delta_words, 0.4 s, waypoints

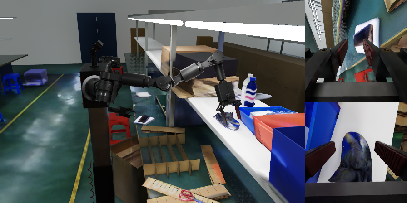R 447 542 1169, 25 90 -36, -93 12 -34, 84. L -196 961 2245, 65 42 63, -18 89 -42, 35. Camera 1094, 0 34 94, 100 0 0

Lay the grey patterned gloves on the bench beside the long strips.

R down 28 near 2 tipaway 0 open 1 L right 0 open 1
